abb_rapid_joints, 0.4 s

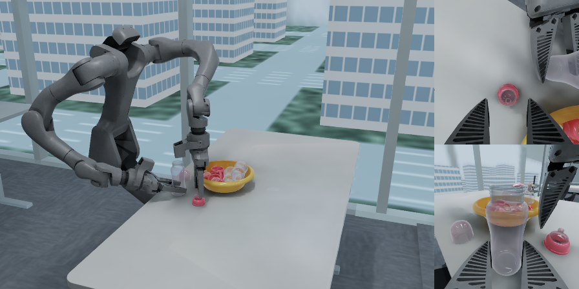R joints -130 -15 8 -119 3 15 38, 274 -99 27, 69 64 -34, 69 -73 1, 65. L joints -28 -10 118 -83 -27 26 -59, 384 -162 62, 1 0 -100, -52 85 -1, 77. Camera 1001 -1674 848, -32 88 -34, 94 34 0
T_ROB_R: MoveAbsJ [-129.8,-15.0,8.2,-119.3,2.6,14.7,37.8], vmax, fine, tool0;
T_ROB_R: g_MoveTo 64.5;
T_ROB_L: MoveAbsJ [-28.0,-9.6,117.9,-82.9,-27.1,25.5,-58.9], vmax, fine, tool0;
T_ROB_L: g_MoveTo 77.5;

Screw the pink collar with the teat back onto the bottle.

T_ROB_R: MoveAbsJ [-129.8,-15.0,8.2,-119.2,2.6,14.5,37.9], vmax, fine, tool0;
T_ROB_R: g_MoveTo 46.7;
T_ROB_L: MoveAbsJ [-23.7,-11.7,120.5,-79.1,-25.3,24.3,-57.3], vmax, fine, tool0;
T_ROB_L: g_MoveTo 70.9;
